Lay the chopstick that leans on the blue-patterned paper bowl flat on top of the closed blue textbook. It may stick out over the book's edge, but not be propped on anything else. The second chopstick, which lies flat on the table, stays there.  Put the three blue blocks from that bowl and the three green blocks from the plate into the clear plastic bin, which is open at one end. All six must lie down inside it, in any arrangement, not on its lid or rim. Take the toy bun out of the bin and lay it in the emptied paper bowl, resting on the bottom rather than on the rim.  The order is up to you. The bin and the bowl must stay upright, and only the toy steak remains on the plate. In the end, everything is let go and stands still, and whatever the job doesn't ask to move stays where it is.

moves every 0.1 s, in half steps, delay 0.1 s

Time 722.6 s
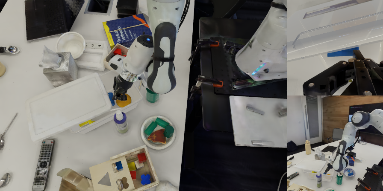C563 R466712349459589481529493404000e536565382

R488496503
R488494503
R489494504
R489494504
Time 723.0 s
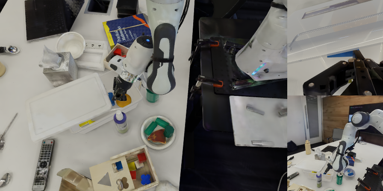C563 R466712349459589481529493404000e535565381

R492494504
R495496504
R498498503
R499498502
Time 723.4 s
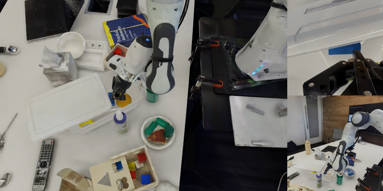C563 R465711349458589481529494405000e535565381

hold
hold
hold
R506488502
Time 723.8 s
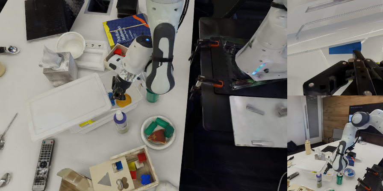C563 R465711349458589481530494405000e535565381

R512478504
R523454510
R537430514
R564396531498502483500
R586370546496504469500
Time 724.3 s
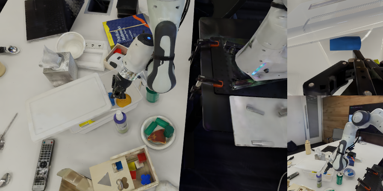C563 R465708350457588482530495405000e537562382

R578390540496504469540
R587394554498510460540
R598408560498514453540
R603424564499520449533
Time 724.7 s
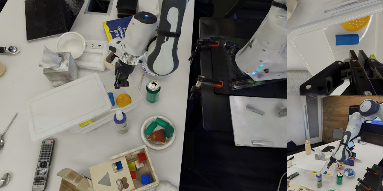C563 R472694357468593482527490404015e546545387

R599432568501524450524
R595446570500528454514
R592456568498532456506
R589470571498538463500
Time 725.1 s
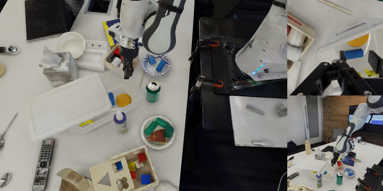C563 R482686368488598484515486402043e556534389

R585478573499542469500
R584488575497546478500
R584496572498550483500
R580504569498554486500
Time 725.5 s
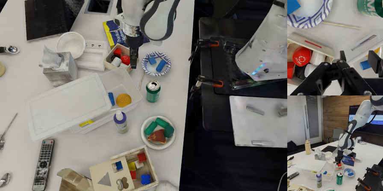C563 R491685380497599485494485401043e561530391

R576510568501558488500
R568514562503560490500
R562518557504560491500
R557524551506560492500
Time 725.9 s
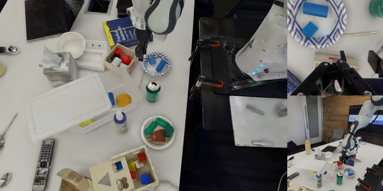C563 R500688393499599487464487407043e562529393

R552530547506560492500
R547540541508560493500
R545548537508560493500
R540558533509560492500
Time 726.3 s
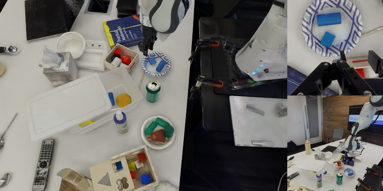C563 R506692401498600491443491418043e561530394

R537562528509558492500
R528550516508544493500
R518548509506536495500
R511544506505532494500
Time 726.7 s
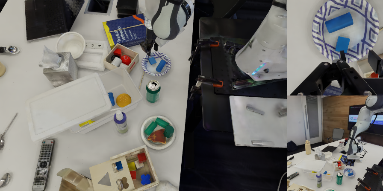C563 R510699406499600496425497434043e556534392

R508542506504530495500
R508538506504526495500
R508534503502522497500
R509532502502520497500
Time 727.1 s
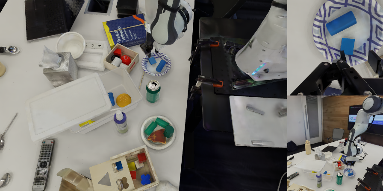C563 R511704407500600499418500443043e552538391

R509526502502518497500
R508526499502514497500
R508526499501512498500
R507522498500510497500
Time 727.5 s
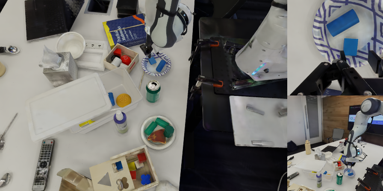C563 R511707408501600500415501447043e550541390

R508518496500508497500
R506514495498508499500
R506510495498508499500
R506508495498508499500
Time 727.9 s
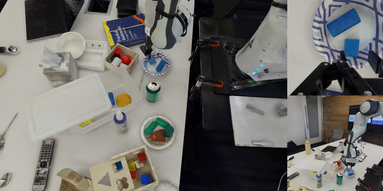C563 R512709408501600501415501447043e548542390

R506506495498508499500
R505506494498506499500
R503504492
R500502493
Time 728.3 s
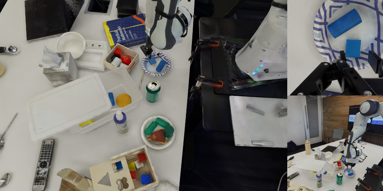C563 R512709408502600501414502450043e548543390

R499502494
hold
hold
hold
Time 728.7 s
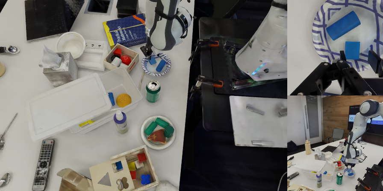C563 R512710408502600500413501450043e548543390

hold
R503516500500500500506
R503532500499502502506
R503542500499502502505
R502536501
R501534506
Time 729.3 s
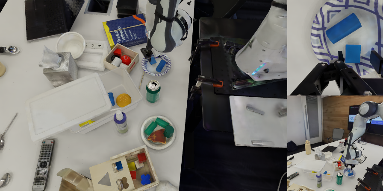C563 R513713407502600500413501451049e546546391

R496528505
R495524504
R495522504
R496520505
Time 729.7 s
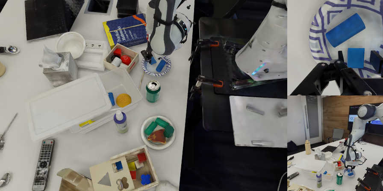C563 R513717407502600500413501451049e544550393

R498520503
R498518503
R498516503
R496510505
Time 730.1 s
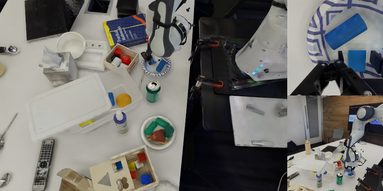C563 R513720407502600500413501452049e543552394

R496506505
R496502505
R498500503
R498500503
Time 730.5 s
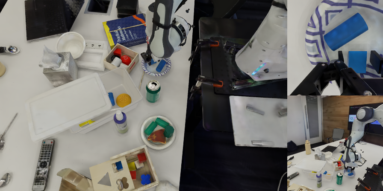C563 R513721407502600500412501452049e543553394

hold
hold
hold
hold
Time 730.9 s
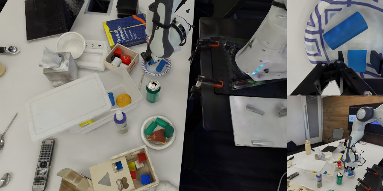C563 R513721408501600500412501452049e543553395

hold
hold
hold
R500500500500498500460
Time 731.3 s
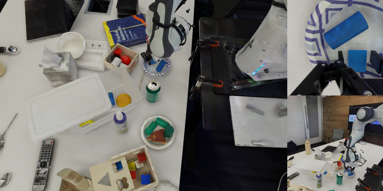C563 R513721408501600500413501451049e543553395

R502500501500498500460
R502500501500500500460
R502500501500500500462
R502498501500500500471
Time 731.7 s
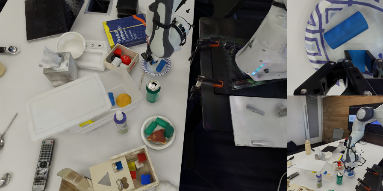C563 R513721407501600500413500450029e543553395

R502498501500500500471
R502498501500500500471
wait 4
R501488498
R501476498
R501448498
R503420500
R497378488500488500490
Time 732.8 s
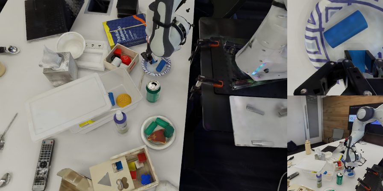C563 R512719408500600500413500450029e544551394

R492344474498474499490
R485344451498460496490
R481354433498452496490
R478382423498448496490
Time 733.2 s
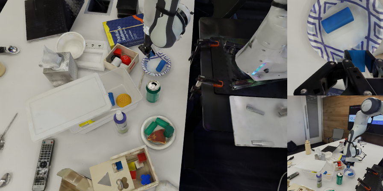C563 R508703406498600500421499439029e551539389

R480408421499448494490
R477430425499446494490
R473442427499446494490
R469452428501444496490
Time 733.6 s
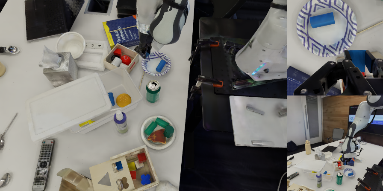C563 R502690394498600500440499420029e559529381

R462458428501444496490
R456466426501444496490
R451474422501444496490
R448484423500446503490
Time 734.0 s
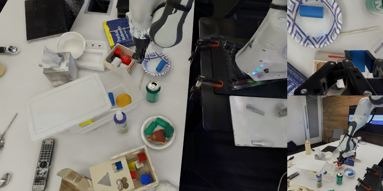C563 R496686384498600500465499406029e561527377

R447492424500448507490
R451504429499450514490
R448516433499452522490
R447528437497452528490
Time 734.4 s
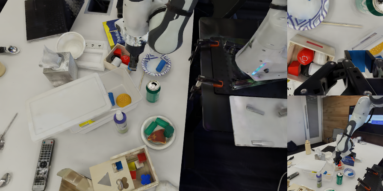C563 R489684373493600499492498400029e560528375

R448536440494454528490
R450542444491456528490
R449544445490456530490
R443552443487456530490
